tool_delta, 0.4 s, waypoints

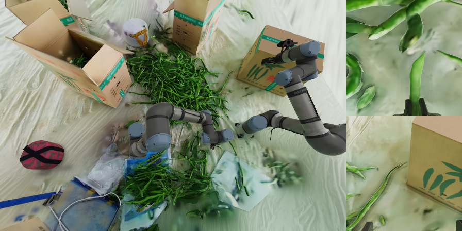R 702 778 724, -2 87 49, 100 -1 5, 88. L 352 1151 213, -2 100 1, 51 0 86, 12. Camera 1208, 2 93 37, 100 -3 0

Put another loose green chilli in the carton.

L541617465497500488499
